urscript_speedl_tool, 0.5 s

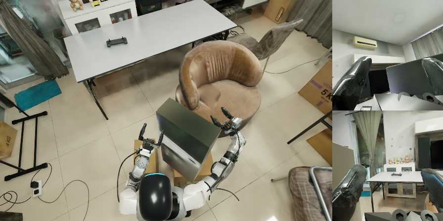R 249 769 486, -59 -38 71, 74 10 66, 76. L -77 715 370, 33 -69 65, 94 21 -25, 76. Camera 1887, -2 83 55, 100 3 0

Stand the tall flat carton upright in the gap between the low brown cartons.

speedl(in_tool([-0.013, -0.023, 0.041, 0.11, -0.13, -0.02]), a=5) # right
rq_move(0) # right
speedl(in_tool([-0.005, 0.059, -0.023, -0.06, 0.01, 0.02]), a=5) # left
rq_move(0) # left
